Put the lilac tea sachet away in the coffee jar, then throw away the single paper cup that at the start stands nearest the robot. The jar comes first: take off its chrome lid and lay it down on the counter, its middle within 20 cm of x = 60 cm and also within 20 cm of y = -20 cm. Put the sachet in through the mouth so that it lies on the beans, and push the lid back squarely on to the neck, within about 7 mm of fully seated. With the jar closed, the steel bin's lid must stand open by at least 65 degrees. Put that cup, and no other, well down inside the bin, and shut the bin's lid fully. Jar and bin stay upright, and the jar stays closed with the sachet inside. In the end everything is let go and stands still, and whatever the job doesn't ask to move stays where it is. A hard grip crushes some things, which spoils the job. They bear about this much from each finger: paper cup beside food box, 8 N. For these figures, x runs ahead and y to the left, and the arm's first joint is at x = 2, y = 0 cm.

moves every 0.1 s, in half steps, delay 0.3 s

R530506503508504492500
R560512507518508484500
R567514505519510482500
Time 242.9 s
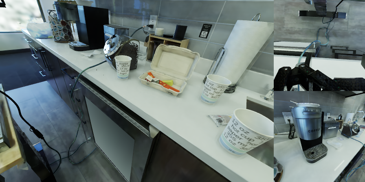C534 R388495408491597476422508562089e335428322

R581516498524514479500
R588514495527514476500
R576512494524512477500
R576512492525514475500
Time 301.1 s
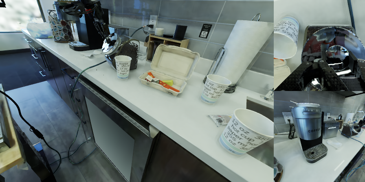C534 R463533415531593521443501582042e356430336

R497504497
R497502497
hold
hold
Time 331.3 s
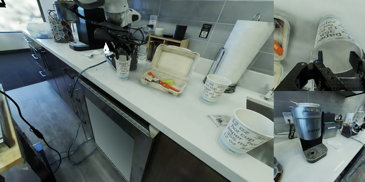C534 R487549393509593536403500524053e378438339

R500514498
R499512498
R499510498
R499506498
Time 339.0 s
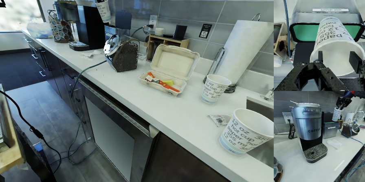C534 R442490486548579538438500578053e363436353

R519504513502500499500
R537510526503498497500
R554518540505498495500
R563524553507496496500
R561534559507496498500
R557540560506496501500
R546548555503496505500
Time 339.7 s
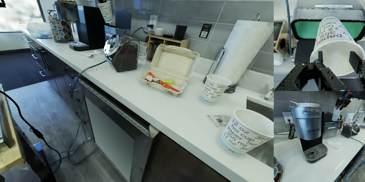C534 R448491488550578538438502578053e366438356

R539550551500496506500
R534554544496496507500
R532554537494496509500
R530554530491496510500
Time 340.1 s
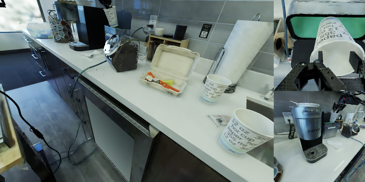C534 R455499494548579538438500579053e373443362

R526552527491496510500
R521550524491496510500
R517548523494496509500
R515544520494494509500
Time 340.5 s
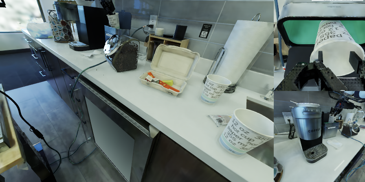C534 R458507498545582535438500579053e378449367

R514542518493494511500
R513540516493496513500
R511536515492496515500
R507534514492496515500
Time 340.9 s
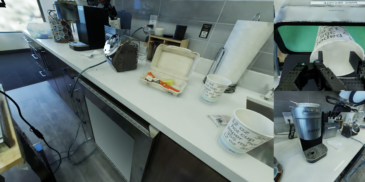C534 R461515500542585532438501579053e381455371

R505534514495496513500
R505532514497494512500
R503532511498494510500
R504532509498496510500
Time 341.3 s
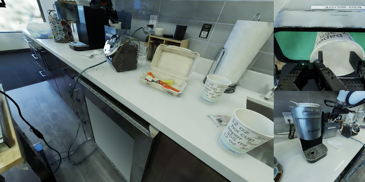C534 R462521500538588528439502579053e384459375

R502532507498496508500
R502536509498496510500
R502540507496496509500
R502546507493496513500
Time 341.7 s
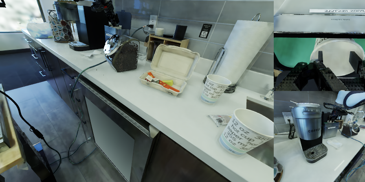C534 R462526501536589527438501579053e385463377

R500550506492496516500
R500554506491496518500
R502552509494496517500
R502546509494494515500
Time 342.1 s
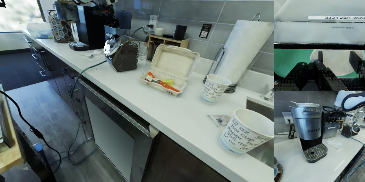C534 R462533501532592523438502579053e386467379

R502538509497494514500
R502528509498496510500
R502522507499496510500
R500518506500496508500
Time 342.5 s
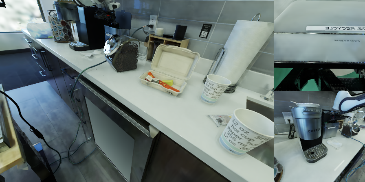C534 R462540501527595519438502578053e388473383

R501516504500496508500
R501516502500496508500
R501516502500496508500
R501510502500496508500
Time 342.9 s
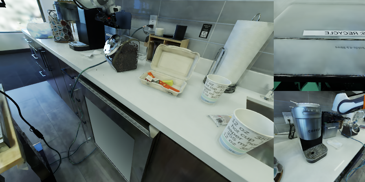C534 R462544501525595517438502578053e388477384

R501506502500496506500
R501500504501496504500
R499498504501496504500
R500498502501496504475
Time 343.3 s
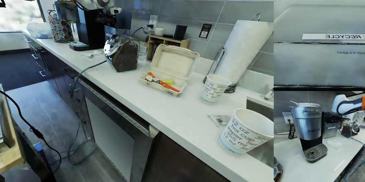C534 R462546501523596516438502578053e389478385

R500498500501496504475
R502500500501496504479
R502500500501498502488
hold
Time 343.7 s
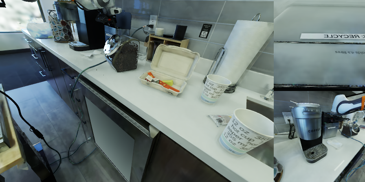C534 R462546502523596517437501578041e389479386

R500500500
hold
hold
hold
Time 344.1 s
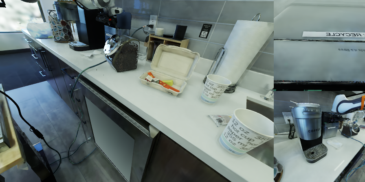C534 R462546502521596517437500577029e389480386

R502472500503500497540
R503444503506500493540
R503420503509500490540
R501402502509500488540
R497394495511496482539
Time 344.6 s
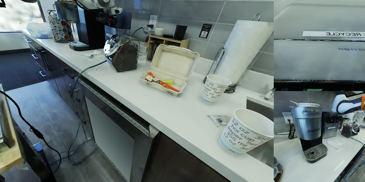C534 R463544502522596518437500577041e388479386

R491392487512492478530
R482402473510484469521
R477412453507478463513
R472424437504474460500
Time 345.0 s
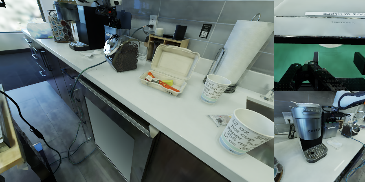C534 R463529505527593525436499577076e387472383

R469432426502470459500
R470442424498468458500
R473448427494466459500
R475456434491466461500
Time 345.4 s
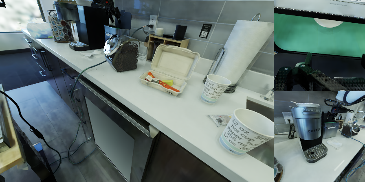C534 R462515504540585534428506569089e383459375

R480460441489464460500
R484462449487464462500
R487464453487464462500
R488464458485464461500
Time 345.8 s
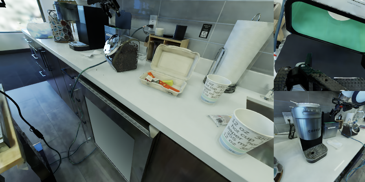C534 R462506497549578539420522556089e378449366

R487464460485462461500
R487464462485462463500
R486464464486462464500
R483476469490472473500
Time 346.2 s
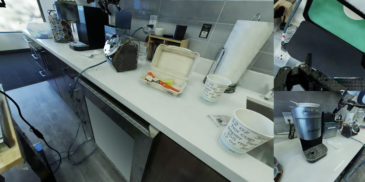C534 R463499494556571543418540541089e375444362

R480490474494482482500
R474502481496488491500
R472504487498490493500
R474504487499492496500
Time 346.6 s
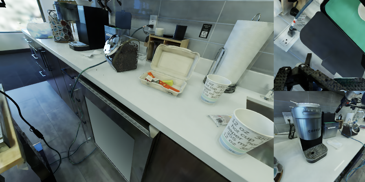C534 R465494491559565547420553528089e373442358

R476504488499494496500
R481506487
R484510490
R487510495
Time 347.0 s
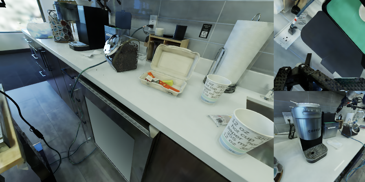C534 R464494490560564548420555526089e372441357

R492508498
R498504501
hold
R503498505
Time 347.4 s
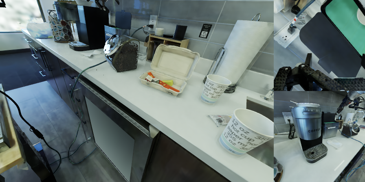C534 R462495488559564548420556523089e371439356

R503498505
R503498505
R503498505
R503498505
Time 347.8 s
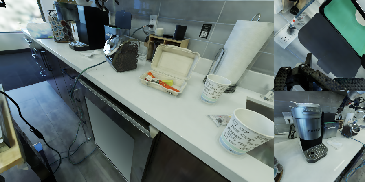C534 R461495488559565548420555524089e370439356

R503500505
R503500505
R503500503
R503500505
R503500503
R503500503
R503502503
R503504503
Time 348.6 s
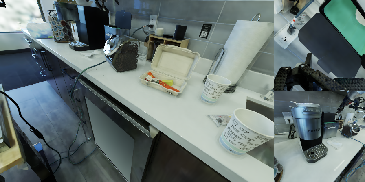C534 R461494489559564548420555525089e370439356

R501504502
hold
hold
hold
hold
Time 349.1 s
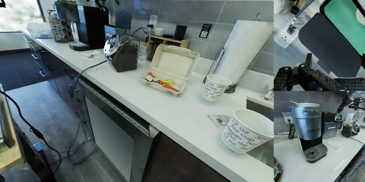C534 R462495489559564548420555525089e371439356

hold
R519500515
R537500532
R555500545
R562504555
R565506560
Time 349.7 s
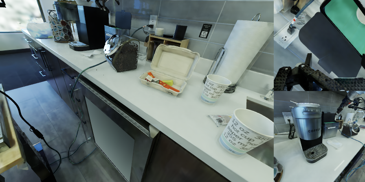C534 R463494490560564549420555525089e373441357

R564506564
R564506566
R562506565
R545524551
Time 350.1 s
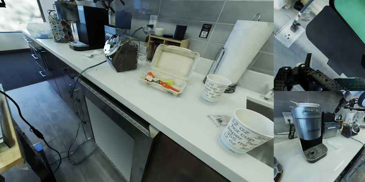C534 R473494496560563548421556526089e379447363

R526542537
R511556523
R502560515
R497546505
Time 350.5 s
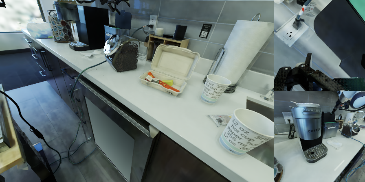C534 R480497503560564548421555526089e385455369

R490534499
R482524489
R474522481
R460522469
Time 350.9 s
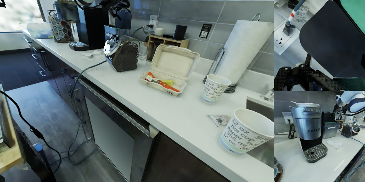C534 R481506504559565548420555524089e386458371

R448520460
R435524448
R426524440
R421524429
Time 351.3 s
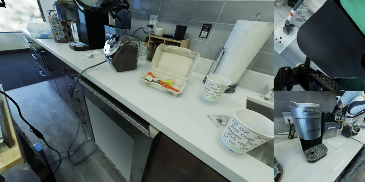C534 R480506504560563549421556525089e385457370

R421520420497502505500
R429524422494502509500
R438528427491502510500
R450532438493502511500
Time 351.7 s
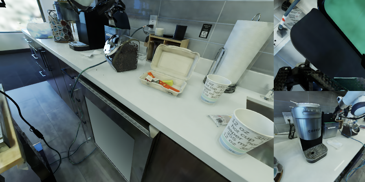C534 R471510499559564549420555524089e382451367

R460536445493502511500
R462534447493502511500
R459528448495502511500
R445510439493502513500
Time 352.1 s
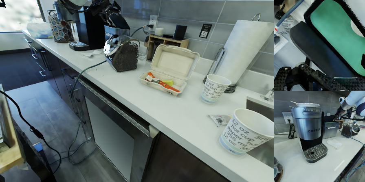C534 R464514494557568546418553522089e378447363

R433498430490500514500
R439494433491500512500
R427470420484500515500
R416452407478502521500
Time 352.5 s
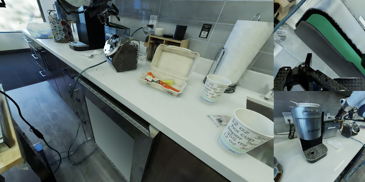C534 R460518490553572545416549521089e375444361

R428458418479500517500
R447470433485500511500
R468492449491500504500
R481510460493500504500
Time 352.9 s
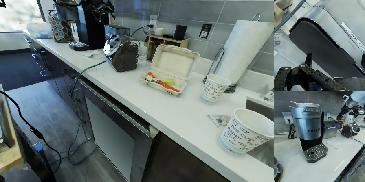C534 R451512484547578541412543519089e370439356

R488516466493500504500
R489512470495500503500
R490502475
R490496483
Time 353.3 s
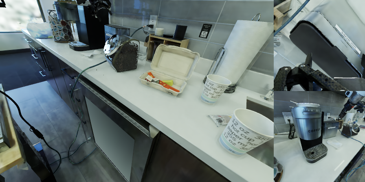C534 R449511480546580539411542518089e366436353

R492492490
R495496497
R500500500
R503502503
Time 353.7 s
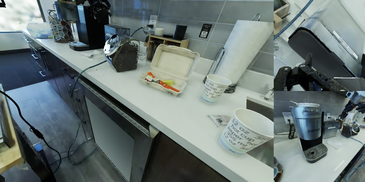C534 R447511477546581538411542517089e365436352

R503502503
R503502505
R503502505
R503502505
